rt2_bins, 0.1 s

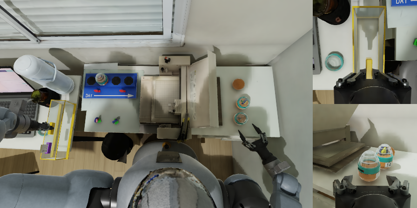R 236 -417 42, 87 39 -30, 41 -91 1, 79. L 216 575 134, -1 0 -100, -4 -100 0, 14. Camera 145 9 1002, 22 5 -97, 1 -100 -5

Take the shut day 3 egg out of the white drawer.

0 128 128 128 128 128 128 57 128 129 126 128 128 128 255
